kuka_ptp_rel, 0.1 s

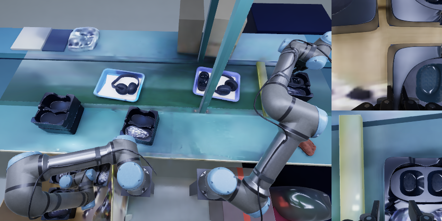R joints -120 -145 -37 -81 95 -23, 705 -744 161, 18 -2 -98, -11 -99 0, 42. L joints 20 -163 -121 12 90 21, -13 634 -346, 4 -1 -100, 100 -1 4, 11. Camera -96 33 1068, 46 3 -89, 5 -100 -1

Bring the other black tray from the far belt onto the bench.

R: PTP_REL {A1 0.38, A2 -1.66, A3 -2.10, A4 3.90, A5 -0.04, A6 0.39}
L: GRIP(0.1)
